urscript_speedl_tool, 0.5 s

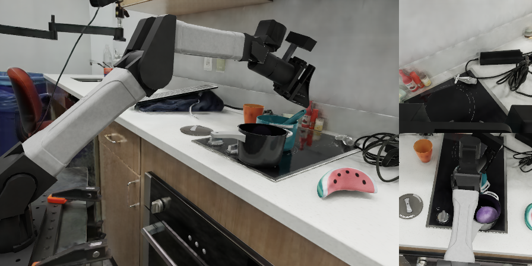R 291 101 729, 90 35 27, 20 21 -96, 36. Camera 234, 2 28 96, 100 -7 0

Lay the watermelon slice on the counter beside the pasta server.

speedl(in_tool([-0.017, 0.003, 0.008, -0.01, -0.02, -0.01]), a=5)
rq_move(133)
